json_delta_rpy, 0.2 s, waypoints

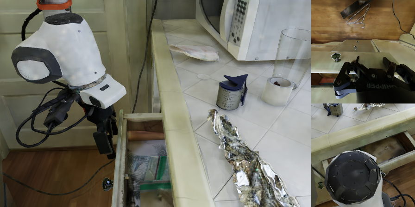R 366 -116 -138, 17 -8 -98, 46 89 1, 88. Camera 214 -592 319, 42 72 -55, 86 -51 0

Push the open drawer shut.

{"arm": {"position": {"x": 46.4, "y": -35.0, "z": -2.3}, "rotation": {"roll": -3.8, "pitch": -5.8, "yaw": 1.2}}}
